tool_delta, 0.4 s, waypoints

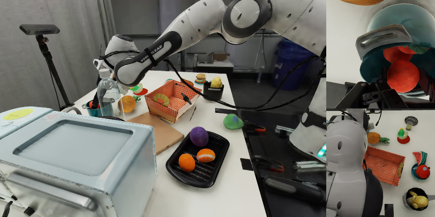R -328 358 677, -53 85 5, 2 7 -100, 50. Camera 434, -1 50 87, 100 3 0

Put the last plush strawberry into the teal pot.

R495500446500499500500
